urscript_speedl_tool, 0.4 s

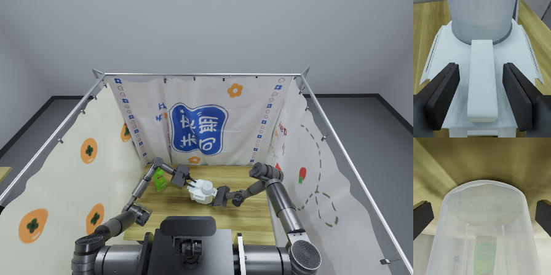R 4 1345 598, -67 71 21, -29 1 -96, 80. L -112 1183 635, 79 57 -22, -28 1 -96, 34. Camera 1369, -1 74 67, 100 2 0

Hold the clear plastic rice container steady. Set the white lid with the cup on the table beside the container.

speedl(in_tool([-0.001, -0.005, 0.002, 0.00, 0.00, 0.00]), a=5) # right
rq_move(0) # right
speedl(in_tool([-0.004, 0.000, 0.008, 0.00, 0.00, 0.00]), a=5) # left
rq_move(153) # left
